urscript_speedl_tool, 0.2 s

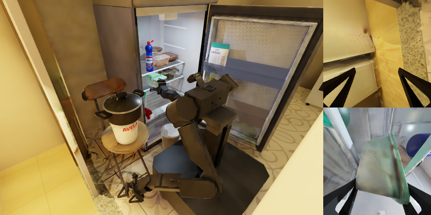R -22 626 1278, -30 -2 95, 3 -100 -2, 84. L -201 926 462, -82 50 -27, 48 86 16, 99. Camera 1224, 0 56 83, 100 0 0

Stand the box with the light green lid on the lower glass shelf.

speedl(in_tool([0.012, -0.018, 0.017, 0.03, 0.03, 0.03]), a=5) # right
rq_move(146) # right
speedl(in_tool([0.000, 0.000, 0.000, 0.00, 0.00, 0.00]), a=5) # left
rq_move(1) # left
